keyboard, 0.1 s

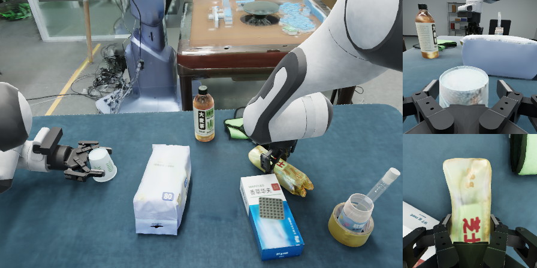R 197 644 590, 1 100 0, 76 -1 65, 53. L -301 622 606, 99 17 1, 1 -3 -100, 85. Camera 676, -2 65 76, 100 3 0

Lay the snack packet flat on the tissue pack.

R> x5
